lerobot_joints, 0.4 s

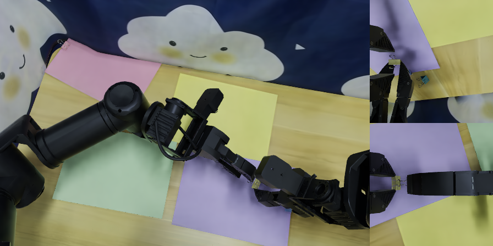R joints -80 -68 95 -143 -88 63 -13, 265 -147 61, 8 28 -96, 95 -33 -1, 23. L joints -39 34 -55 -100 141 56 45, 287 -92 91, -24 -73 -64, -21 -61 77, 38. Camera 174 33 793, 29 6 -96, 19 -98 0
{"right_j1.pos": -79.8, "right_j2.pos": -68.4, "right_j3.pos": 94.9, "right_j4.pos": -142.7, "right_j5.pos": -87.9, "right_j6.pos": 63.1, "right_j7.pos": -13.2, "right_grip.pos": 21, "left_j1.pos": -39.1, "left_j2.pos": 34.2, "left_j3.pos": -55.3, "left_j4.pos": -100.0, "left_j5.pos": 141.4, "left_j6.pos": 55.7, "left_j7.pos": 45.4, "left_grip.pos": 36}

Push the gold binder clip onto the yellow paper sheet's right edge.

{"right_j1.pos": -80.0, "right_j2.pos": -68.2, "right_j3.pos": 94.8, "right_j4.pos": -142.5, "right_j5.pos": -88.0, "right_j6.pos": 63.3, "right_j7.pos": -13.3, "right_grip.pos": 11, "left_j1.pos": -38.4, "left_j2.pos": 33.4, "left_j3.pos": -54.4, "left_j4.pos": -99.6, "left_j5.pos": 141.1, "left_j6.pos": 56.3, "left_j7.pos": 46.3, "left_grip.pos": 36}
